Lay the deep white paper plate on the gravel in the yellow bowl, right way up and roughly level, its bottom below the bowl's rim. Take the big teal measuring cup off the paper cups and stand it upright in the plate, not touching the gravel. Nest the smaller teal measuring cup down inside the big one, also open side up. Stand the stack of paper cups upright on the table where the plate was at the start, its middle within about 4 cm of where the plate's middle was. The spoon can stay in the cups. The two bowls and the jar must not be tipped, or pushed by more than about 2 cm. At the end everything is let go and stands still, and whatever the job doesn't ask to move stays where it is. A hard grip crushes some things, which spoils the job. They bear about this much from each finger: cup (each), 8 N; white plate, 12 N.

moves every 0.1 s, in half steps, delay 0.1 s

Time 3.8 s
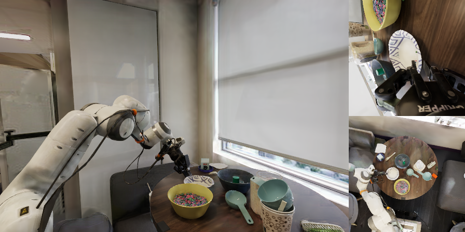C504 R514596468548567443454574548024e435514402

R507524490507500497500
R507526490507500497500
R508528489507500497500
R509528487507500497500
R507524490507500497500
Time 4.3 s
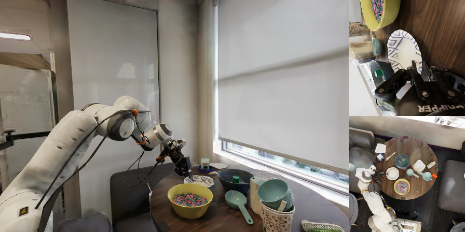C504 R516599466548567443454574548024e436514402

R503518492508500499500
R501514496508500499500
R500512497507500497500
R498512496507500497500
R498512496507500497500
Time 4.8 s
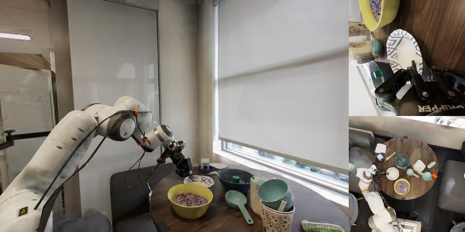C504 R516600466548567444454574549024e436514402

R498508496507500497500
R499502494
R496498495
R495498496
R496496499
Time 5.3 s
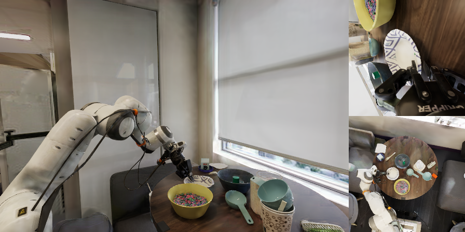C504 R516601465549568445455573551024e436513401

R497498500
hold
hold
hold
hold
R502500501499500502485
